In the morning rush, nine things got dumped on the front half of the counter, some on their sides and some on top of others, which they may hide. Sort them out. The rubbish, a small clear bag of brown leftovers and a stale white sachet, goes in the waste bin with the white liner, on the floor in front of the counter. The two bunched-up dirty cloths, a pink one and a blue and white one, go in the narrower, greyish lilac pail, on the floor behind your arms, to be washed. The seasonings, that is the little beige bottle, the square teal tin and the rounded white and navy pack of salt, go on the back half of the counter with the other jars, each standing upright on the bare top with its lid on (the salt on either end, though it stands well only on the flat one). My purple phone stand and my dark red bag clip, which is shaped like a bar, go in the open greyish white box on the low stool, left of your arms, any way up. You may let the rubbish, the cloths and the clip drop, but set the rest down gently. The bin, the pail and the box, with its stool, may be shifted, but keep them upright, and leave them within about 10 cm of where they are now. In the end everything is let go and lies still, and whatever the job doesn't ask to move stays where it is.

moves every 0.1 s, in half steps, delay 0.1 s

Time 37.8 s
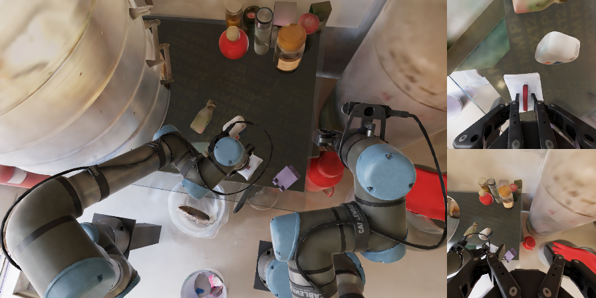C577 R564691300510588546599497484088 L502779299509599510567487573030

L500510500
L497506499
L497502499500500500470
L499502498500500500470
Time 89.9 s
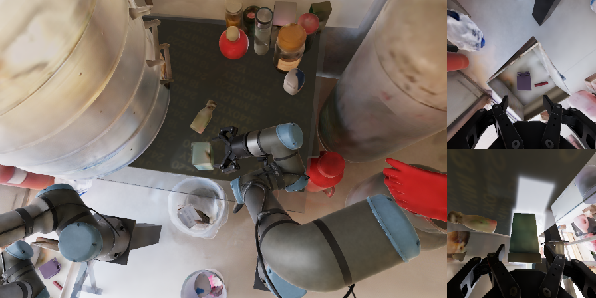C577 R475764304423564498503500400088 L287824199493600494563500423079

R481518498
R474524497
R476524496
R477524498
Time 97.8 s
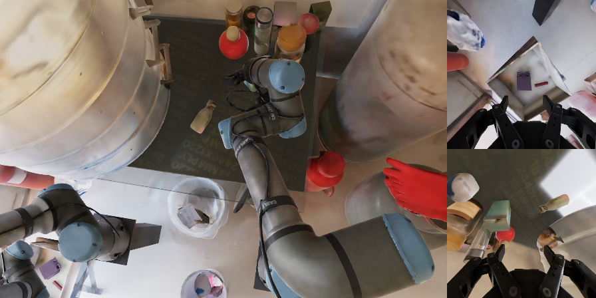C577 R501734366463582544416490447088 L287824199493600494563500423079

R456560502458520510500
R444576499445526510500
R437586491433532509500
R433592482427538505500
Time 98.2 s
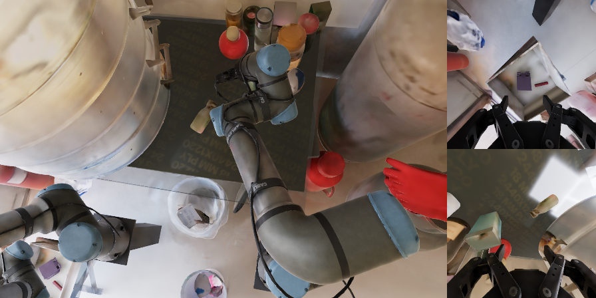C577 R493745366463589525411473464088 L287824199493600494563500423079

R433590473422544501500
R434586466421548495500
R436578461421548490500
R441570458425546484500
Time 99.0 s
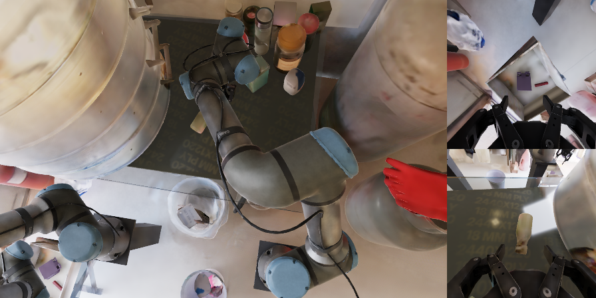C577 R472771353469586460411487543088 L287824199493600494563500423079

R483516484476514487500
R492508493490506494500
R497502499
hold
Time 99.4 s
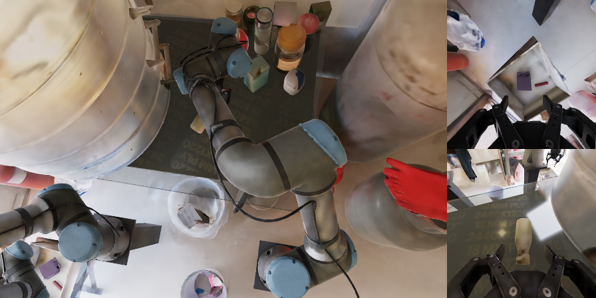C577 R470774350471582451414500552088 L287824199493600494563500423079

hold
hold
R494506492
R489514483498502501500
R491514482
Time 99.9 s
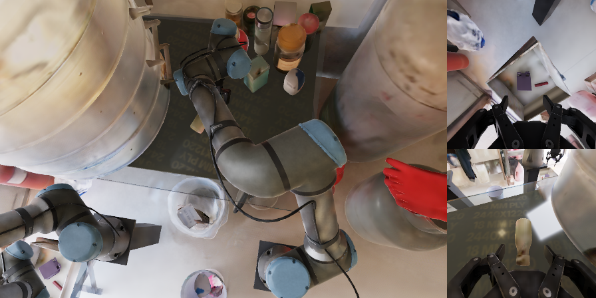C577 R469775349471582451414500552088 L287824199493600494563500423079

R492516484
R491520487
R489526483
R490526485
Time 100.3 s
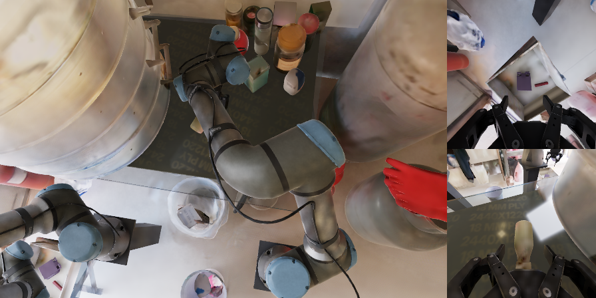C577 R467778346470582451415500552088 L287824199493600494563500423079

R489528483
R490528485
R489530483
R494522487
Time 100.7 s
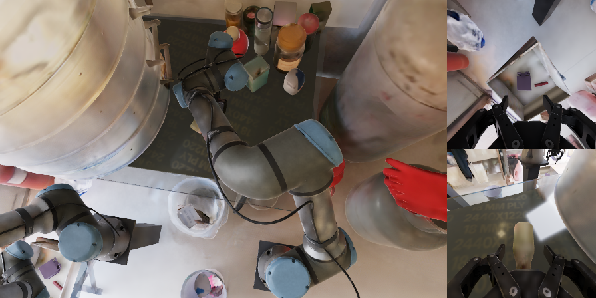C577 R466783344470582451415500552088 L287824199493600494563500423079

R496516491500500500460
R498510496500500500460
R498508496500500500460
R499504498500500500460
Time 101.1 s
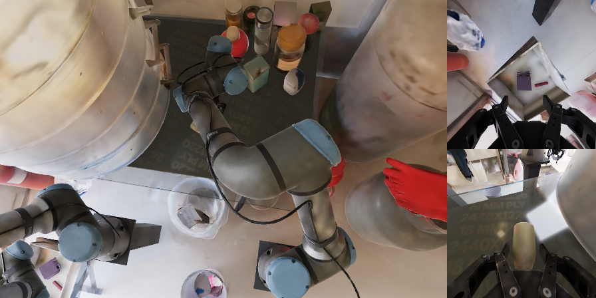C577 R465785342470582451415500552056 L287824199493600494563500423079

R501504497500500500460
R502504499500500500460
R502504499500500500460
R502504499499500498460
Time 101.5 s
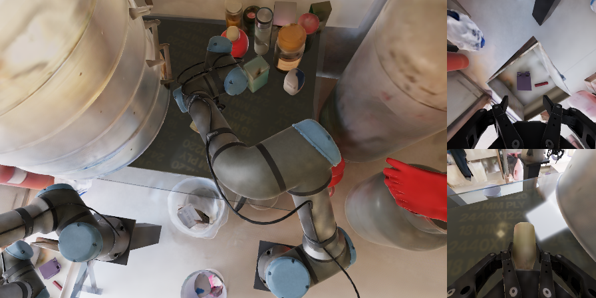C577 R465785342470582451415500552053 L287824199493600494563500423079

R506470508508502494490
R512438514518502491490
R517428525530504487490
R519446529535504485490
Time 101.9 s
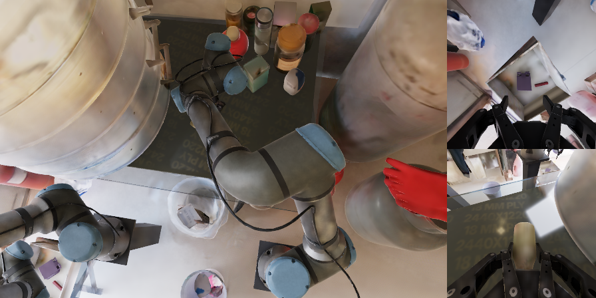C577 R466778344472586457415499553053 L287824199493600494563500423079

R521464532536504482490
R520466530536504482490
R522470531536504482490
R522470531537506484490
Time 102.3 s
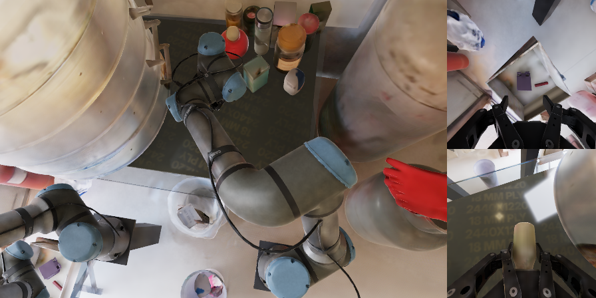C577 R470771350482596479417496555053 L287824199493600494563500423079

R521472532537504484490
R521474532537504484490
R521474532537504484490
R522474531537506484490
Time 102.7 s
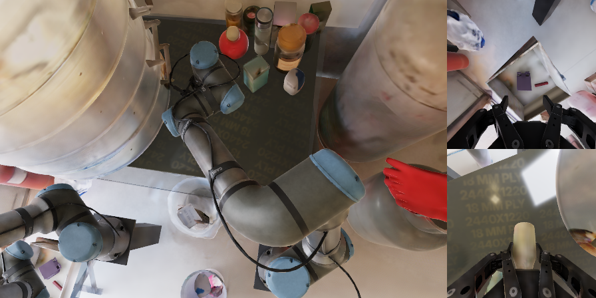C577 R474766356493600505418491556053 L287824199493600494563500423079

R512482519524504490490
R504492509509502496490
hold
hold
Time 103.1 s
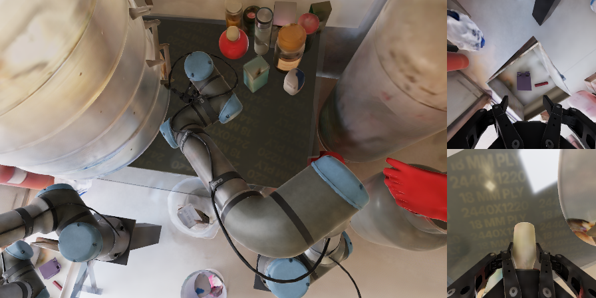C577 R475763359497599515418489556053 L287824199493600494563500423079

hold
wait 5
R502506508504498498490
R503518532514494493490
R504532565528490484490
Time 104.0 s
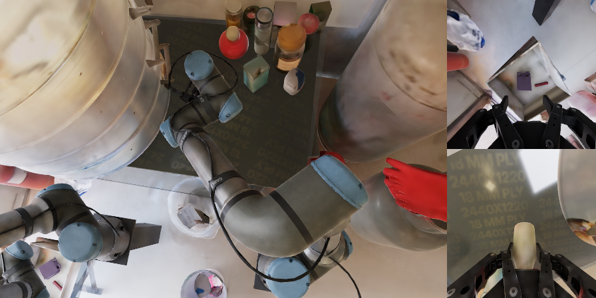C577 R476764360498599516418489556053 L287824199493600494563500423079

R504542592538486474490
R505544607546486468490
R507540608551486463490
R510530600553490462490
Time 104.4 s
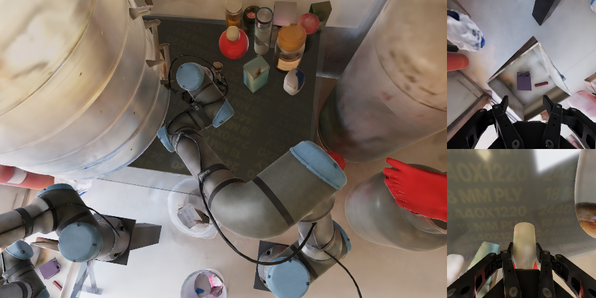C577 R477771377511591541412490546053 L287824199493600494563500423079

R513518583553494462490
R515508562547498465490
R516502541541500470490
R514498524530502476490
